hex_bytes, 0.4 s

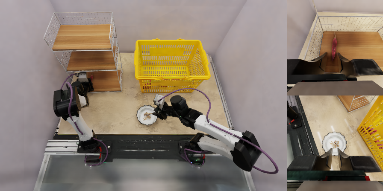R 73 831 347, -80 49 34, 39 0 92, 21. L -392 916 606, -7 31 95, 100 0 7, 37. Camera 957, 1 88 48, 100 -1 0

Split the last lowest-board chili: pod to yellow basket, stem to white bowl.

800800800800800800BDD80B8038C0800800800921
